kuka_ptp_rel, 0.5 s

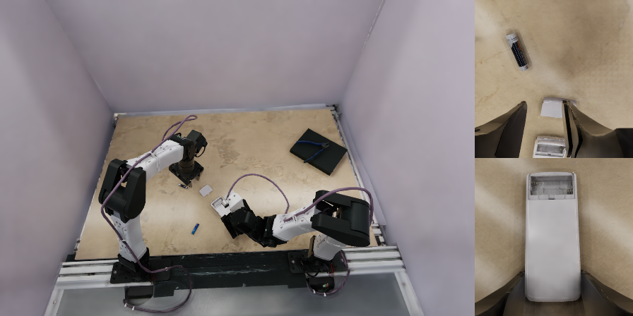R joints 74 87 24 23 26 19, 165 -20 19, 62 51 -59, 63 -77 0, 54. L joints -28 110 82 -57 -13 -76, 322 138 56, 15 19 -97, 75 -66 -1, 41. Camera -182 -33 945, 56 -1 -83, -5 -100 -2

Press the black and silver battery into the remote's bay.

R: PTP_REL {A1 -0.07, A2 -0.03, A3 -0.03, A4 0.02, A5 -0.05, A6 -0.05}
R: GRIP(13.8)
L: PTP_REL {A1 1.63, A2 -1.09, A3 -3.06, A4 0.98, A5 -2.94, A6 -4.87}
L: GRIP(30.9)
